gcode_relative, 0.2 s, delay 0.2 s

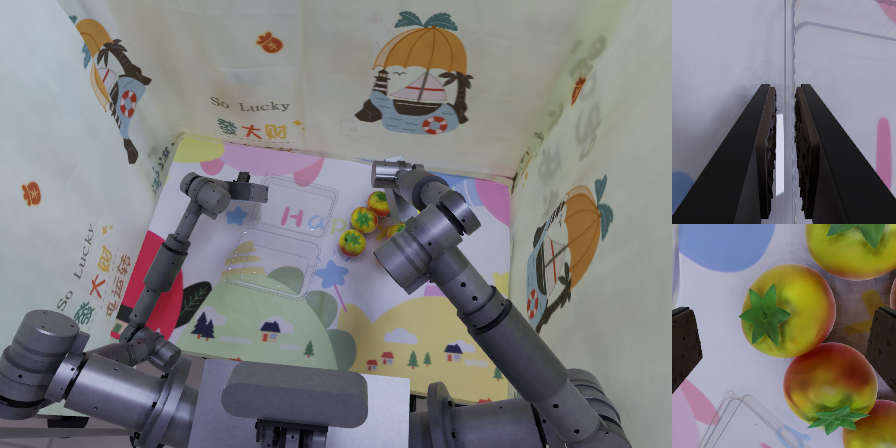R 530 -138 98, 31 10 -95, -89 -32 -33, 78. L 536 217 36, 39 -29 -87, -12 -96 26, 8. Camera -35 -39 1180, 40 2 -91, 9 -100 1

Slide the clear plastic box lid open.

T2 G91 G1 X-0.6 Y2.9 Z10.5 A0.1 B0.2 C0.0 S35.7
